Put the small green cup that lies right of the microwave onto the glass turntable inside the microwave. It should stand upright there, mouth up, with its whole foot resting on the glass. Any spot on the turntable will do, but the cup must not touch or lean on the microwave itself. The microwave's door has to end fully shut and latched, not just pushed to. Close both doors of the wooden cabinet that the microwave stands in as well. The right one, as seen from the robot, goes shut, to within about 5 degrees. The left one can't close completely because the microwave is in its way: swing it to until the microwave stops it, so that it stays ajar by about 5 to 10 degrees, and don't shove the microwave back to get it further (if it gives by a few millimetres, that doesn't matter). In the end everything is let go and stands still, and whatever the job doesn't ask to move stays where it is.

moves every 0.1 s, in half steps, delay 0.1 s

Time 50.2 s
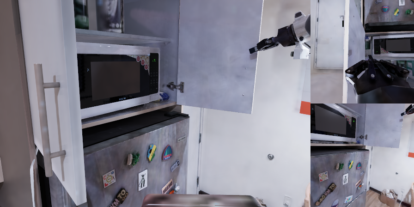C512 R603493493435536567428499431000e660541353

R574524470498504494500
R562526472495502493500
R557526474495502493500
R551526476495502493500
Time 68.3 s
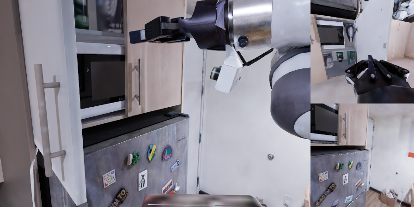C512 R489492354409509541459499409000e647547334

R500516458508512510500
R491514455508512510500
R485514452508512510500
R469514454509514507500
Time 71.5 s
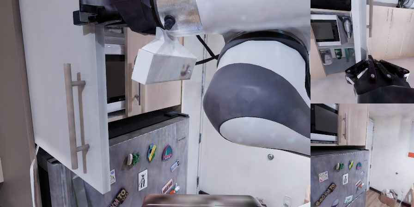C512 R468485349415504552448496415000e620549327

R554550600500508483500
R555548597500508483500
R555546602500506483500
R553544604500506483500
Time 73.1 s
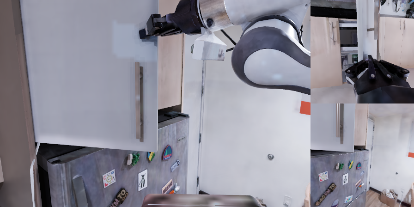C512 R491487397420522557442498419000e638540341

R524534587497504486500
R520534588497502486500
R517532591495502487500
R517530598495502487500
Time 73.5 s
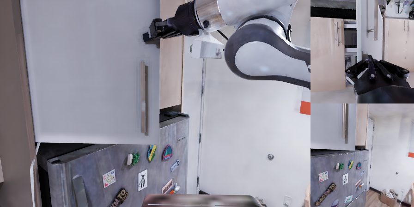C512 R492488410422525557440498420000e638537346

R516526581496502489500
R508522584499502490500
R504518585499500490500
R501514593499500490500
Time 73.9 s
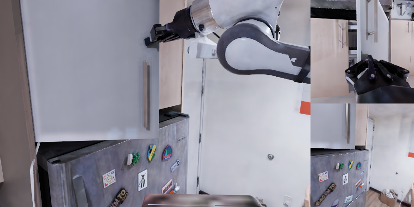C512 R493490422424529558439498421000e636535351

R500510580499500492500
R496508586499500492500
R490508588499500492500
R487506596499500492500
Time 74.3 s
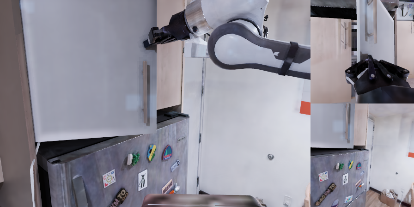C512 R491491434425532558439498421000e632532357

R490504582500502494500
R486504587502502493500
R482502589502502493500
R479500596502502493500
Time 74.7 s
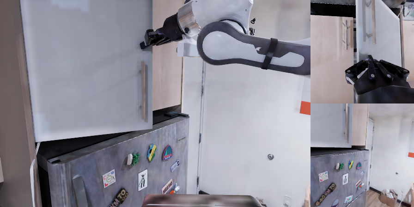C512 R487491445425534557439497421000e627530364

R482500582504502492500
R476500584504502492500
R472500584504502492500
R468498583504502492500
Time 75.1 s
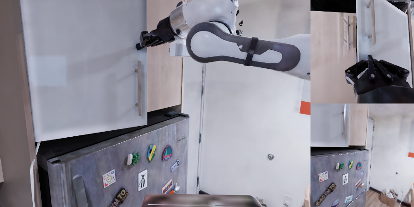C512 R483491457426536557438497421000e621529373

R477498567504502492500
R477498563502502493500
R482498553502502493500
R484498546502502493500
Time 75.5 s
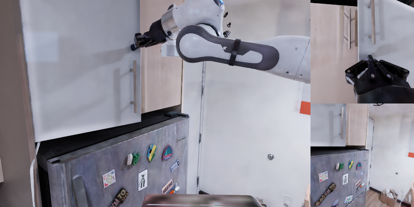C512 R477492467426536557438498421000e615529382

R490498537
R492498532
R497498527
R499498522
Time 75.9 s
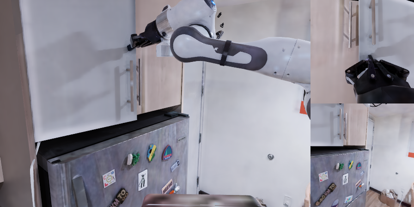C512 R473491472426536557439499421000e611529388

R501498516
R503498514
R503500514
R501500515
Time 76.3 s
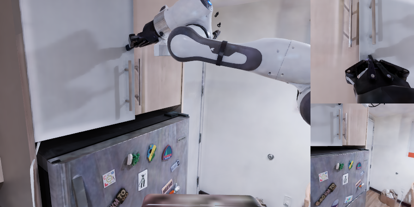C512 R472491474427537557438500421000e609530391

R501500515
R501500515
R501500515
R501500515
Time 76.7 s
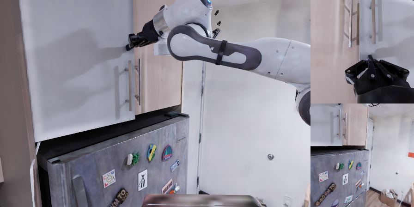C512 R472491474427538557438500422000e608530392

R501500515
R501500515
R501500515
R501500515
R501500515
R501500515
R501500515
R501500515
R501500515
R520486497502502499540
R540470480502502499540
R547468477502502499540
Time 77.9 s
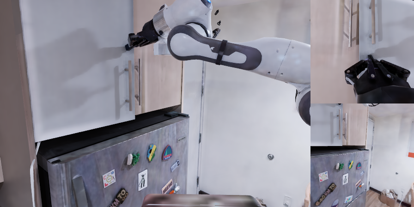C512 R472490474427537557438500422008e609530391

R561466462499502498540
R570470452501502496540
R575474448500502494540
R566486458501502491540
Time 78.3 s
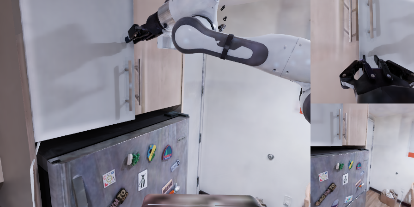C512 R476484471426535557438497422043e610530389

R561496464501502491540
R555504468503500490532
R550508472503500490524
R548510473502500489515
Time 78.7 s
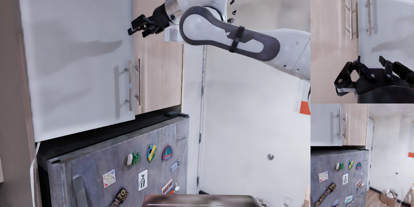C512 R481479466426535557438497422077e613529385

R546512473500502489506
R544512474501502491500
R542512475501500491500
R542512475501500491500
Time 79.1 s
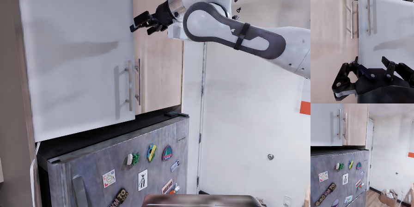C512 R483477464426535558438497422088e614529383

R541514477501500491500
R537516479501500491500
R534518482501500491500
R530520483501500491500
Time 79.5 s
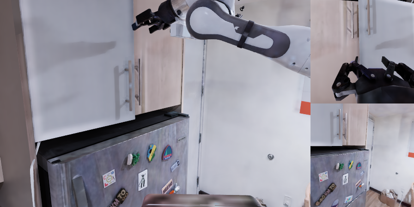C512 R485476463426535558438497422088e615529382

R527522486501500491500
R527522486501500491500
R525518487501500491500
R519514489502502493500
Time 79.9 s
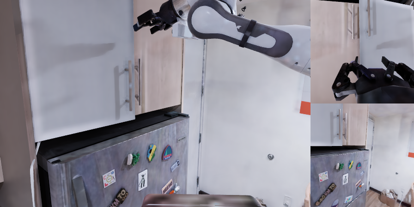C512 R487477463427536557438498422088e616528380

R512510492
R505506496
R501504504
R498500507
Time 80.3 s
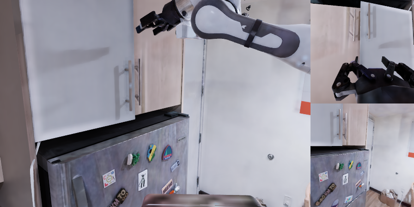C512 R489479460428538558437501422088e618528377

R496498508
R495496504
R494494500
R494494500
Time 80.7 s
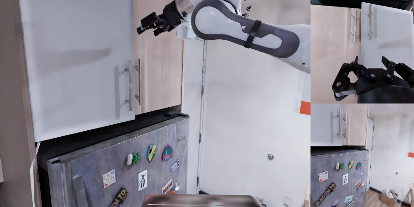C512 R489479461429538559437501422088e618528377

R494494500
R494494500
R494494500
R494494500
R494494502
R495494504
R497496503
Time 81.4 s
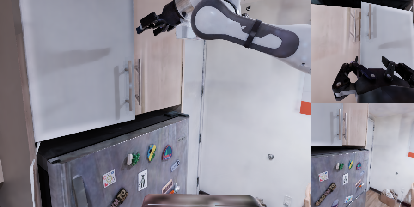C512 R489479461428538558437501422088e618528377

R497498503
R498498501
hold
hold
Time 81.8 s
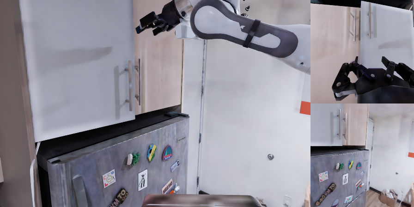C512 R489479461428538558437500422088e618528378

hold
hold
hold
hold
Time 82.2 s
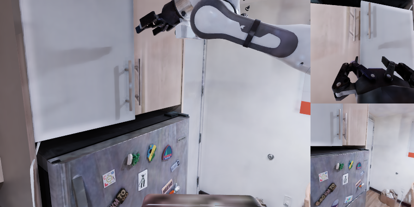C512 R488479461428538558437500422088e618528378

hold
hold
hold
hold
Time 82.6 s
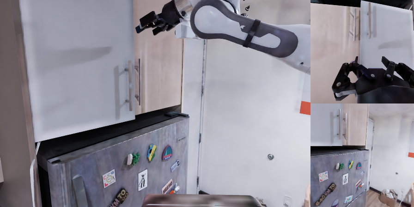C512 R488478461428538558437500422088e618528378

hold
hold
hold
hold
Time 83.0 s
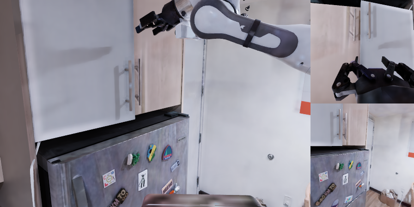C512 R488478461428538558437500422088e618528378

done
